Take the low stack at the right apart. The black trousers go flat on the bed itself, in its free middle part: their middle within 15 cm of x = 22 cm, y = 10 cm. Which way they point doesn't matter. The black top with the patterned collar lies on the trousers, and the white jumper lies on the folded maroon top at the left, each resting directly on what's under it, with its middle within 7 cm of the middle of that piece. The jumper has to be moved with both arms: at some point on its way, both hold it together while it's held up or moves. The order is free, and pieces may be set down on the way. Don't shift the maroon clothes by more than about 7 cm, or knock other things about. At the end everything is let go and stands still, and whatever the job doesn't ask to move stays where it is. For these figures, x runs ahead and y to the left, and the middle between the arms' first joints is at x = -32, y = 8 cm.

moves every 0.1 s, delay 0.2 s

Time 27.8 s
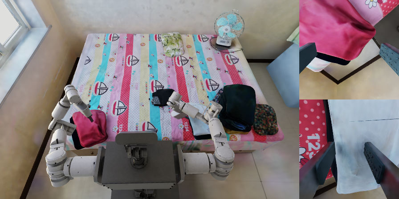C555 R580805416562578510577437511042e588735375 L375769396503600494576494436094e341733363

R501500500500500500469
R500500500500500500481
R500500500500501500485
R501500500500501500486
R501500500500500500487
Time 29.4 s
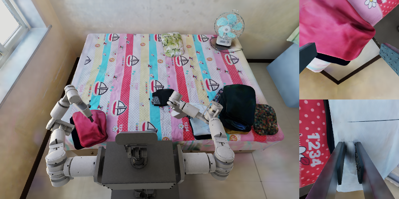C555 R580804415562578509577438512014e589734376 L376769396503600494576494435094e339730363

R489470502500497500490 Le485483497
R484470504500493500490 Le482479496
R471477511500485500490
R461484517500477500490
R450491522500470501490
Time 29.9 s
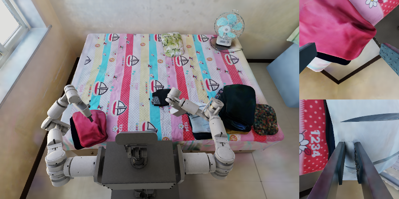C555 R574790416561578514576438518012e586728378 L375769396502600494576494435094e334726362

R443495527500465501490 Le489486497
R440497527500463501490 Le490486497
R442497524500464501490
R447499517499464501490
R452500511499463501490
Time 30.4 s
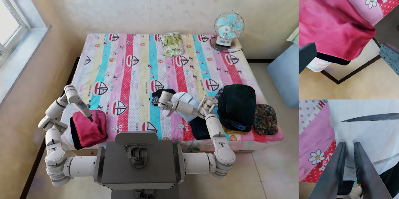C555 R546786428541579545553439559012e580723380 L375769396503600494576494435094e332723361

R458501502500464501490
R463501496500465501490
R465502493499464500490
R466503493499464500490 Le496494499
R466503493499464501490 L506503503499497498500e500497501
